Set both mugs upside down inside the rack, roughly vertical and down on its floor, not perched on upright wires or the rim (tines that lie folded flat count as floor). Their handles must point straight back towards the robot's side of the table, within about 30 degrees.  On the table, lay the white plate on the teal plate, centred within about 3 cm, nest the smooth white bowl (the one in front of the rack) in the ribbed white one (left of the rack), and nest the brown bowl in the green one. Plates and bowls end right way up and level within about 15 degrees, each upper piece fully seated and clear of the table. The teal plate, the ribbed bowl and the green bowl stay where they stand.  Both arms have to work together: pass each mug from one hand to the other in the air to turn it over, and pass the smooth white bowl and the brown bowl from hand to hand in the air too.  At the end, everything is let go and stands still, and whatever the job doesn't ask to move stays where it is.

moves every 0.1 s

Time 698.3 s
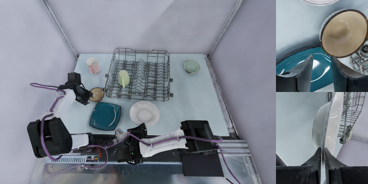C559 R498685307487548587510414549003 L415690348483592536548476585030

R434488500501479503498
R442491500501481503498
R440491501499479503498
R437491502497477504498
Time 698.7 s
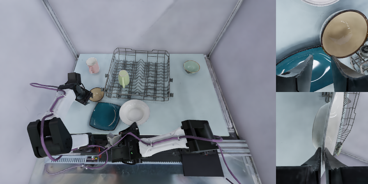C559 R486683307474549584493413549003 L415690348482592536548476585030

R434491503496474504498
R432490503495472506498
R434490503495470508498
R437491503496469509498
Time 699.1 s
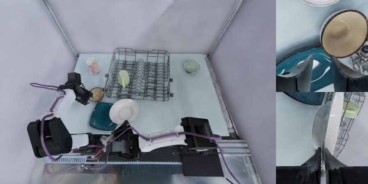C559 R474684310461555574474416548003 L415690348482592536548476585030

R440493504497468511498
R442491504497468513498
R443489503497468517498
R444485502498471520498
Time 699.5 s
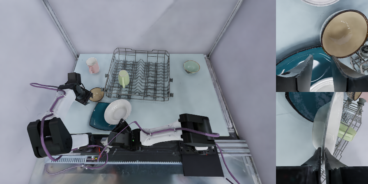C559 R468690314449561560456421542003 L415690348482592536548476585030

R446481500498474522498
R449477498498477523498
R451474497499480524498
R455475497499483524498
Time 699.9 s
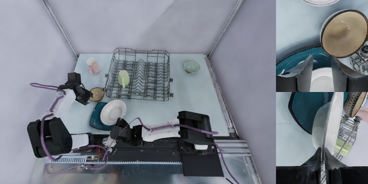C559 R463693315440562550449422536003 L415690348482592536548476585030

R458476497499484523498
R460476497498487523498
R460477497498487523498
R461478497498487523498
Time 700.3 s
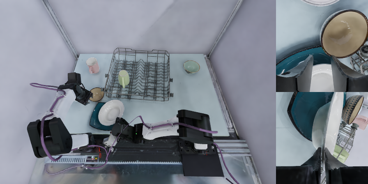C559 R461694316435562545447421532003 L415690348482592536548476585030

R463477496499489523498
R465475496499491522498
R465471495498493523498
R465469495498494523498
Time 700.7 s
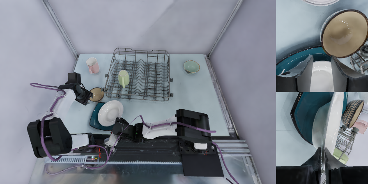C559 R460695316434562542446422530003 L415690348482592536548476585030

R466469495498494523498
R467469496498495523498
R468469496498495522498
R471470497499496521498
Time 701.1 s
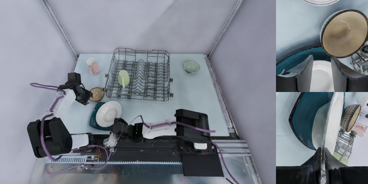C559 R458695315430560538448420530003 L415690348482592536548476585030

R475471499500498519498
R478472501501499518498
R482474502501500516498
R485477502501500514498
